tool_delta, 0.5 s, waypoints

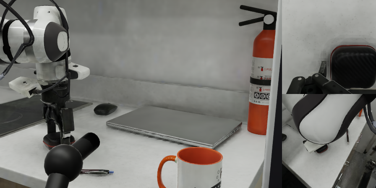R -221 334 885, 0 100 0, -58 0 81, 83. Camera 350, 0 23 97, 100 0 0

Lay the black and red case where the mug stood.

R498500508500500502450
